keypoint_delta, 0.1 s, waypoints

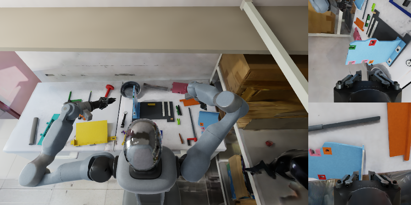R 405 1083 676, 50 87 2, 9 -7 99, 25. L -284 918 648, 69 43 59, -34 90 -26, 15. Camera 1177, -1 83 56, 100 1 0

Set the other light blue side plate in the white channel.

R505500501498502496499501505 L499500500499504499503496501
